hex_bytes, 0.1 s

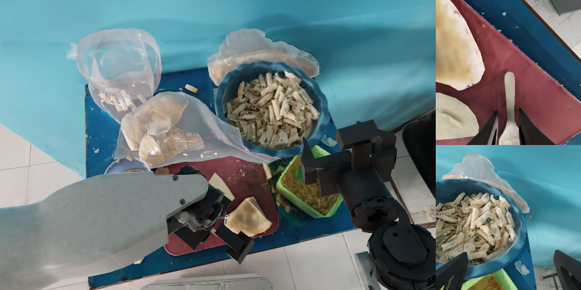R 209 401 189, -6 38 92, 94 -30 18, 89. L -18 549 68, 2 100 0, -62 1 -79, 21. Camera 569, 3 92 39, 100 -3 0

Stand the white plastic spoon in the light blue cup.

80080080080080080002A7FD800815800800800C18
